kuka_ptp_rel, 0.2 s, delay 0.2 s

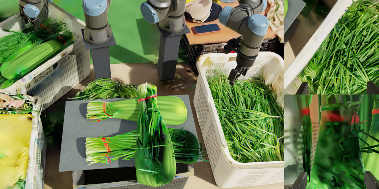R joints -203 -122 -134 -7 88 122, -311 -569 312, -8 -7 -99, 82 56 -11, 87. L joints -63 -105 -112 -52 89 -182, 532 324 497, 0 0 -100, -47 88 0, 88. Camera 1280 -354 1481, -61 19 -77, 27 96 3

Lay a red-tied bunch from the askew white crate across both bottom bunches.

R: PTP_REL {A1 -0.35, A2 -1.88, A3 0.65, A4 0.91, A5 1.16, A6 -1.00}
R: GRIP(87.2)
L: GRIP(87.4)
